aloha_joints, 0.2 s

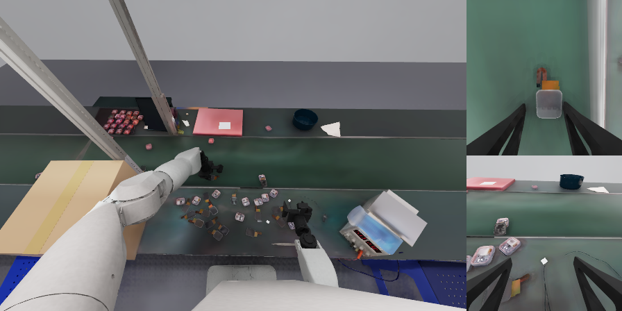R joints 25 -2 -2 89 -2 6 -1, 442 -257 70, 94 -4 -35, -3 -100 2, 90. L joints 51 21 -89 -32 2 -4 51, 643 200 7, -2 -21 -98, -99 17 -1, 54. Torso joints -63. Base. Camera 159 60 922, 57 0 -82, -1 -100 0
[0.885, 0.371, -1.545, -0.564, 0.031, -0.072, 0.896, 0.60, 0.438, -0.042, -0.029, 1.548, -0.037, 0.102, -0.010, 0.99, -0.063, 0.000, 0.000, 0.000]

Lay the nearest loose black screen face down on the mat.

[0.885, 0.364, -1.546, -0.547, 0.036, -0.083, 0.899, 0.32, 0.438, -0.042, -0.029, 1.548, -0.037, 0.102, -0.010, 0.99, -0.063, 0.000, 0.000, 0.000]
